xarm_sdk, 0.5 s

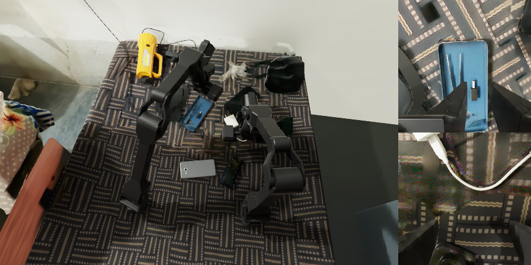R 289 -172 74, 14 -1 -99, 6 -100 2, 60. L 456 18 153, 24 -16 -96, -50 -87 2, 18. Camera -164 -16 897, 50 3 -87, 10 -99 2
right.set_servo_cartesian([288.8, -171.7, 73.8, 178.8, -7.7, 3.4])
right.set_gripper_position(591)
left.set_servo_cartesian([455.6, 17.7, 153.0, 178.8, -16.5, -29.5])
left.set_gripper_position(178)

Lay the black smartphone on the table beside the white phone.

right.set_servo_cartesian([431.6, -213.8, 93.5, 173.0, -17.3, 39.3])
right.set_gripper_position(845)
left.set_servo_cartesian([514.1, -78.4, 105.9, 170.0, -35.0, -42.8])
left.set_gripper_position(25)
